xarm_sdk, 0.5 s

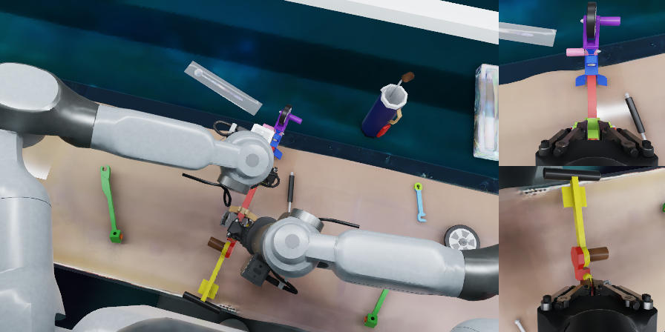R 260 40 85, 10 37 -92, 24 89 39, 5. L 418 16 83, 25 -5 -97, -17 -98 0, 16. Camera 136 -28 1060, 28 7 -96, 24 -97 0
right.set_servo_cartesian([259.6, 40.2, 85.5, 157.2, 0.2, 165.1])
right.set_gripper_position(44)
left.set_servo_cartesian([417.7, 16.4, 83.2, 179.8, -15.0, -10.0])
left.set_gripper_position(152)

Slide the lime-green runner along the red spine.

right.set_servo_cartesian([259.1, 41.4, 71.4, 157.8, -0.1, 165.1])
right.set_gripper_position(35)
left.set_servo_cartesian([415.2, 17.4, 82.2, 180.0, -14.8, -10.1])
left.set_gripper_position(46)
